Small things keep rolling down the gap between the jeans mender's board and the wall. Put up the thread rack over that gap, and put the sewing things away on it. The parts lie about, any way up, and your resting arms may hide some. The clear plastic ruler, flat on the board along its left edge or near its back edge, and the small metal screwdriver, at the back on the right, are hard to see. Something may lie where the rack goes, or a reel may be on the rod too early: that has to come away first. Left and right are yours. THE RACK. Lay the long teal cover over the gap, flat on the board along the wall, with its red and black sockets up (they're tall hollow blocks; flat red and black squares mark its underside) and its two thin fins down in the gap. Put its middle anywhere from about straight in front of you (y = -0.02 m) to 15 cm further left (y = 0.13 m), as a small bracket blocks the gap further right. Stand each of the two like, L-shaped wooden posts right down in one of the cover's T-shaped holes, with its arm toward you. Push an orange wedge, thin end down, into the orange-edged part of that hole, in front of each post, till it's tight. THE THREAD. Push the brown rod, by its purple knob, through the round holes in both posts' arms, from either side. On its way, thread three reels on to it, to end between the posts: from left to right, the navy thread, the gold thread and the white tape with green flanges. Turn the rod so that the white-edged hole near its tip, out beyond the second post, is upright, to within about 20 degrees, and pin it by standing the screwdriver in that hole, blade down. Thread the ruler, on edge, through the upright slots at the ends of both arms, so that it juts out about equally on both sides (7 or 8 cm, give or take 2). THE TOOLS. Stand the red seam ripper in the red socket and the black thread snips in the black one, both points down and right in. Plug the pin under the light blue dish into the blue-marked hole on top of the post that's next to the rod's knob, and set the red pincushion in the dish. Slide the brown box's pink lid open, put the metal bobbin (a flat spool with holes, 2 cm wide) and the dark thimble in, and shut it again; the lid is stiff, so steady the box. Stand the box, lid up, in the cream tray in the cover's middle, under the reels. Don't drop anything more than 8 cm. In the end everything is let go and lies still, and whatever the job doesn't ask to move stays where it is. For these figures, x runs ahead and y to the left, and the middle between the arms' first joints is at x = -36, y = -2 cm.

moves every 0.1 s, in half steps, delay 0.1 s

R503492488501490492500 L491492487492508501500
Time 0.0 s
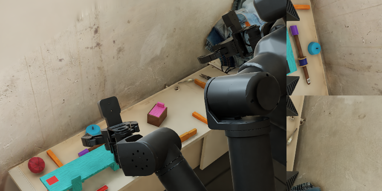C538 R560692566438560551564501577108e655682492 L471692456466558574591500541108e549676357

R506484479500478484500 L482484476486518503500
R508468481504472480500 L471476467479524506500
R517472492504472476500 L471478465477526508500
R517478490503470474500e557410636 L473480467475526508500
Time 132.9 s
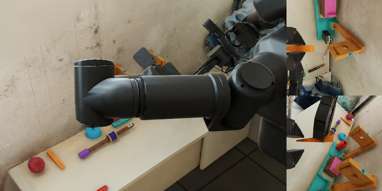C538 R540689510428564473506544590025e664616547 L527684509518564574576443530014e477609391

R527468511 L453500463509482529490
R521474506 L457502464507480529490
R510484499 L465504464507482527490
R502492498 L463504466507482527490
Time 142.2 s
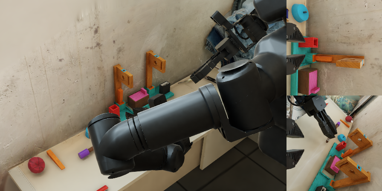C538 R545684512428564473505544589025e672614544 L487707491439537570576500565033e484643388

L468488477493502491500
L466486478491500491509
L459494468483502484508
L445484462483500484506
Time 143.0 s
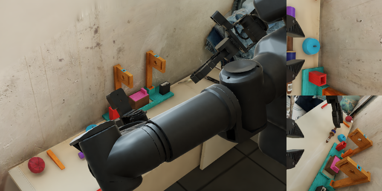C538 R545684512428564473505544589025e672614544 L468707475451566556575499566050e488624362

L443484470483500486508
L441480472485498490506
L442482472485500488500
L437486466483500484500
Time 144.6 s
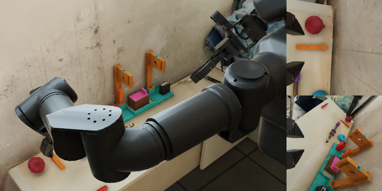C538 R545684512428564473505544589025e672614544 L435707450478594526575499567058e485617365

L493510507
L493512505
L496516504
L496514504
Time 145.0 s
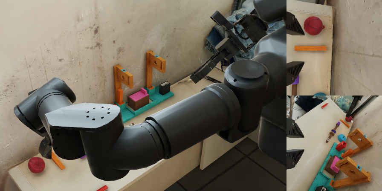C538 R545684512428564473505544589025e672614544 L434708450478594526575500567058e484617367

L496512504
L498508504
L498504504
L498502504
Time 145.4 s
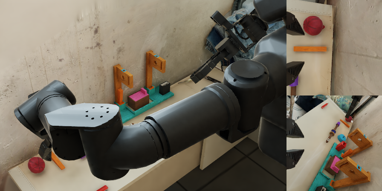C538 R545684512428564473505544589025e672614544 L434710450478594525575500567058e484618367

L498500504
L500500504
L500500504
L500500504
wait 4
L498518504500500500491
L497534506500500500491
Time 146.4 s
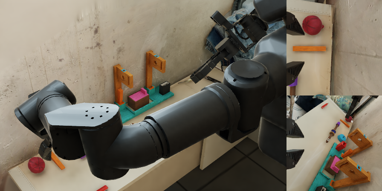C538 R545684512428564473505544589025e672614544 L433711452477594526575500566056e484618368

L500530500500500500493
L498526498500500500492
L498524502500498500494
L500524500498498500495
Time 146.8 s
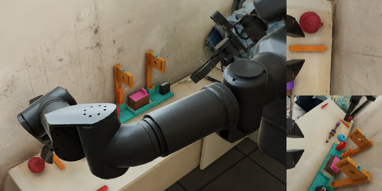C538 R545684512428564473505544589025e672614544 L433717452477594526575499566046e483619369

L498520500
L498512500
L498510500
L498512502
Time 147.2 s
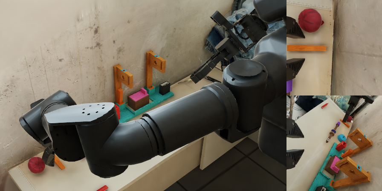C538 R545684512428564473505544589025e672614544 L433720453477594526574500567044e482620371

L498514500
L498514500
L498512500
L500506500500500500460
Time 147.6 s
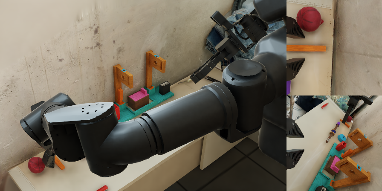C538 R545684512428564473505544589025e672614544 L432722453477594526574500567044e482621372

L500502498500500500460
L500500498500500500465
L500500498500500500485
L500500498500500500487
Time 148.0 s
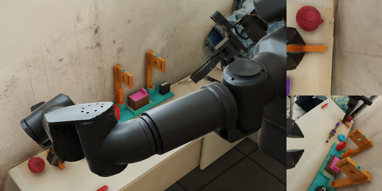C538 R545684512428564473505544589026e672614544 L432723453477594526575500567013e482621372

L500500498500500500487
L500500500500500500487
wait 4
R490504497489500507507 L502482500
R481506494480500516507 L504462500
R484518498476500516510 L519446514507504495490
R486520497476500516507 L534440525511508489490
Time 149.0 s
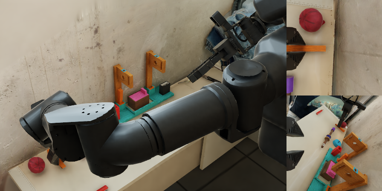C538 R541683511422552465499555584033e672616544 L434717453479594527575498566013e483620370

R490518501483500512505 L532450521511508491490
R492516499481500510507 L540464526513510489490
R488512499479500514506 L557474530516514483490
R490516499481500512500 L552480527514512485490
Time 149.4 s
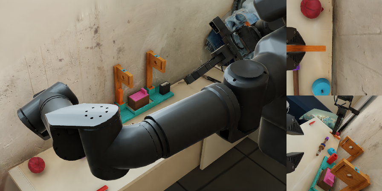C538 R539684510418540459493564576039e670619544 L443711457489593536579486560013e484618367

R492518497479500514506 L550482525516514485490
R486514499476500518505 L557480530520516482490
R494520499483500510500 L538484520513510487490
R492518497481500510505 L540486520514512485490
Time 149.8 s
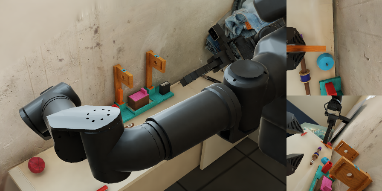C538 R536685509415522453483574565046e666625545 L454707463505588547582469549013e485618366

R486512497474500518500 L556482528520518480490
R492518499483500510500 L534490518513510487490
R490520497483500510500e481542494 L535492516511510487490
R482512496474500518500e469554491 L552486525518516480490
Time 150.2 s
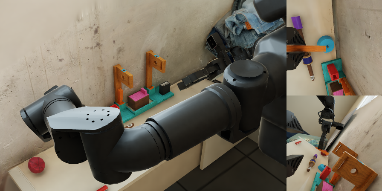C538 R533685509414504450473581553049e660632545 L464703468521580556581454536013e485619366

R479516494470500521500 L559484528521520476490
R477516492472498521500 L558486526521520476490
R471512487483500510500 L558486528522518478490
R468508483494500501500 L558488528520518478490
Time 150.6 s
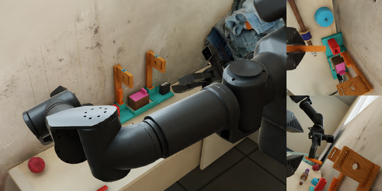C538 R528687506415484450462585537049e653641543 L477699474542564564576436514013e483620369

R481498490 L560488526521518476490
R494500501 L559486528521518476490
R499504506 L560488526520518478490
R500504504 L561486528520518478490
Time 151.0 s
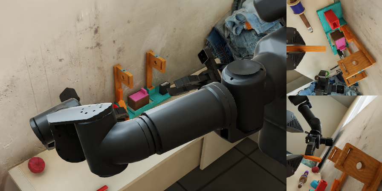C538 R526687505415483450462585536049e650643542 L490695480561545565564423493013e482623374

L538494518511512487490
L538494518511510487490
L550484525516514483490
L546490521512512485490
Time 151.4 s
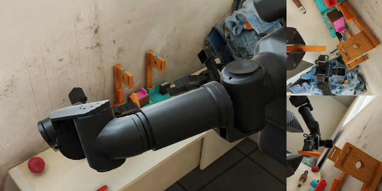C538 R526687505415483450462585536049e650643542 L500692485572530562553418478013e480626380

L536492520509508489490
L534492518509508489490
L536490518509508491490
L527494515507506493490
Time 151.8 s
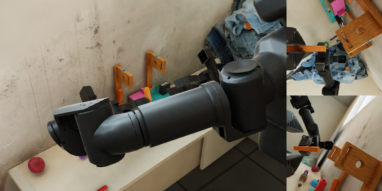C538 R526687505415483450462585536049e650643542 L508690488578520559545416469013e480629386

L521494512507504493490
L511496507
L508496505e497494510
L509494507502502498490e497494512
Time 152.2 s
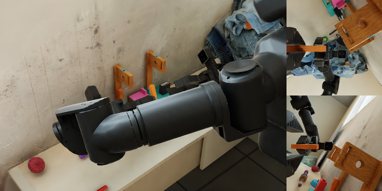C538 R526687505415483450462585536049e650643542 L511689490579515559541415466013e479630388

L513496507
L513494509502504496490
L511494509
L509496509504502498490
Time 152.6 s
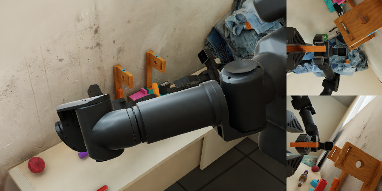C538 R526687505415483450462585536049e650643542 L514688491581513557539415464013e479630390

L504498504
hold
hold
hold
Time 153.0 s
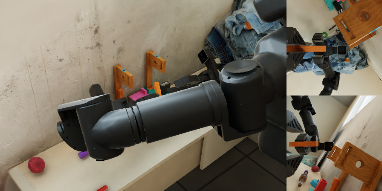C538 R526687505415483450462585536049e649644542 L514688491582512557538415463013e479630390

R487496493
R473494485500502502500
R468492481500502504495
R470496481500502502495
R479496486
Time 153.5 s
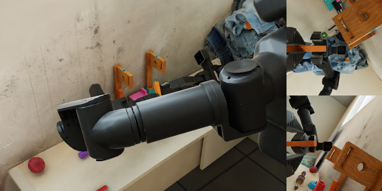C538 R520686502414482451461585537047e646645542 L514688492581512557538416463013e479630390

R483494488
R483496490
R485494490
R488496495
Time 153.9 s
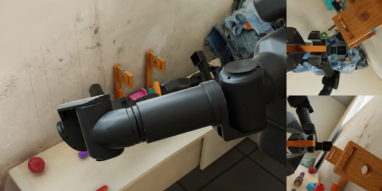C538 R517686500414482451461585537046e643647541 L514688492581512557538416463013e479630390

R490496495
R489496493
R487496493
R488496495
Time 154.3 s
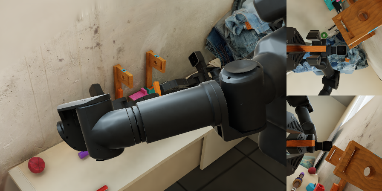C538 R515685498414482451462585537046e642647541 L514688492581512557538416463013e479630390

R494496499500500500460
R498498502500500500460
R500498502502500500465
R500498500502500500485
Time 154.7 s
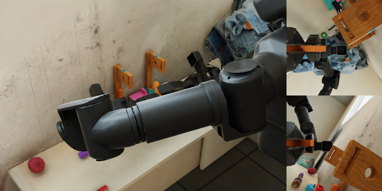C538 R514685498414482452462585537014e641647541 L514688492581512557539416463013e479630391

R500498500500500500488
R500498500500500500488
R500500500500500500487
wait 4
L500500500498500500518
L500500500498500500518
L500500500500500500515
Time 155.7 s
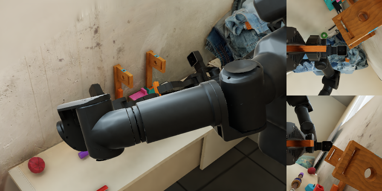C538 R514685498414482452462585537014e641647541 L514688491582512557538415463024e479630391

L500500502500498500507
hold
hold
hold
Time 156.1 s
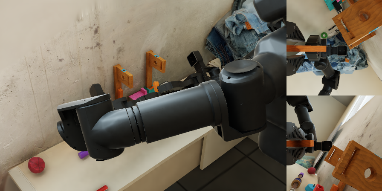C538 R514685498414482452462585537014e641647541 L514688492581512557539415463030e479630390

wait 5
R507506515 L485498490
R513514529 L472496479
R519524548504502496490 L453494467
R521528554507504495490 L443494462
R516522544513512487490 L448506479497502512513
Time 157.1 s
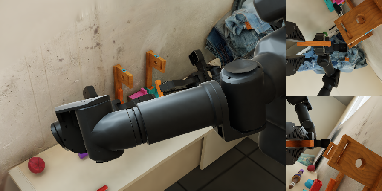C538 R517688506414484452463584539014e644645542 L507686486581512557538415463030e479629388

R511518527522518482490 L462518496496502522513
R511504513524518482490 L477518510495502530524
R509504513522520482490 L486520515492504535518
R509502511522522482490e538490500 L492514515492506535524
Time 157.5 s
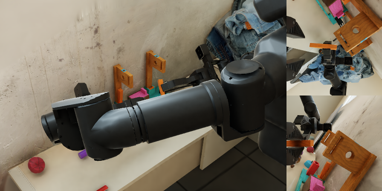C538 R518692512406505465483580557014e650642543 L501692486578531554554423466053e479626388

R509502509522520484490e532494497 L492512515493506533517
R509500511521522486490 L492512515492504535522
R507504511523522486490 L492512515492504535516
R508504505521522486490 L495510514495506534521
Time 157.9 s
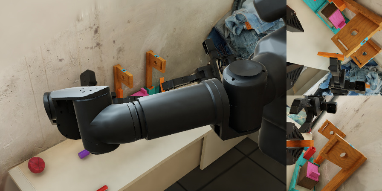C538 R519694515404521484503570572014e655640543 L499696489568554550572438469077e478621388

R507504507521524486490 L495512514492506535515
R508502505523524488490 L497512514492504535520
R506504503523522490490 L496508516494506536514
R504506500521522492490 L495512514492506535514
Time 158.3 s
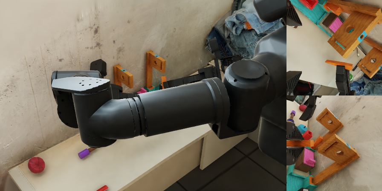C538 R521695519405531507524554580014e653642543 L497699492553572545585457470099e477618390

R506508503523524492490 L496512516492506535509
R504508500523522492490 L496512516493506533500
R504508502523524492490 L494514516492506535500
R503508506525524494490e466542478 L492514517492506535500
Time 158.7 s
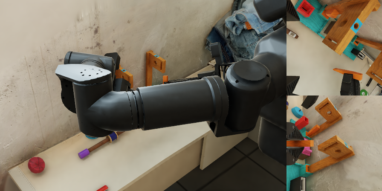C538 R522696522411533531543538582014e646647540 L495703494533586539593478470108e477615394

R502508504525524494490e466544475 L494516518492506535500
R499508510524526496490 L494516518493506531500
R493504509526524499490 L496516516493506525500
R489504511526522499490 L497508510497502514500
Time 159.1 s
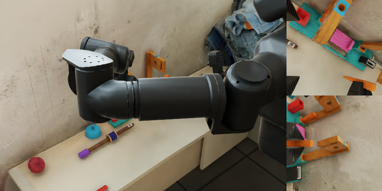C538 R523697525420527553559521578014e638655536 L493707498513593533594498467108e477613401

R489504511526522499490
R487502513528524499490
R487502513528524501490e471552445
R478502522524518502490e485550446
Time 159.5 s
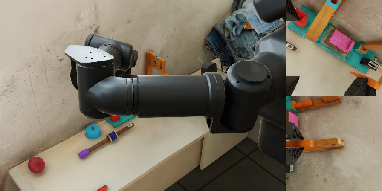C538 R520696528430513570571505570014e629661529 L493707498512594533594499467108e477612403

R480510534516518500490
R474504540510510501490
R471500533e500516480
R477500532e510518481
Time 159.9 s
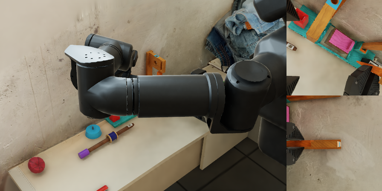C538 R514697535435507575575500566014e626666523 L493707498512594533594499467108e477612403

R485504527
R488502521
R493502511
R493500507e505512486
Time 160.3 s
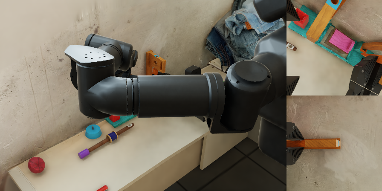C538 R512697539435508576576500565014e627668521 L493707498512594533594499467108e477612403

R489498509e508514485
R493504511
R493502511
R491500511
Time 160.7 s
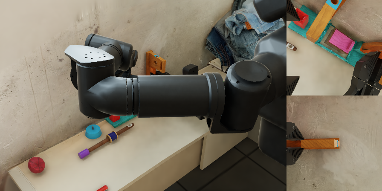C538 R510697541435508576576501565014e627669519 L493707498512594533594499467108e477612403

R493500509
R495500506
Re503506492
Re505506492
